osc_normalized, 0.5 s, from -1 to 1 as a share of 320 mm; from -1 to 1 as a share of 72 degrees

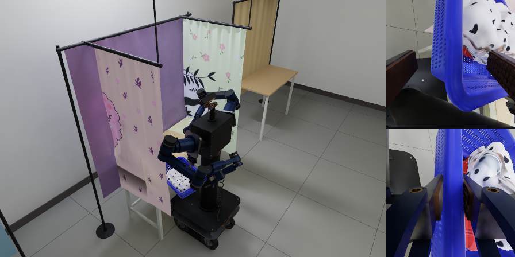R 44 122 94, -44 59 -68, 18 80 57, 17. L -116 198 93, 69 37 -62, 70 -12 70, 75. Camera -1039 1511 1625, 51 -66 -55, -79 -61 0

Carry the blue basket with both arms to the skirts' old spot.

[0.000, 0.000, 0.000, 0.000, 0.000, 0.000, 1.00, -0.001, -0.001, 0.001, 0.000, 0.000, 0.000, 0.09]
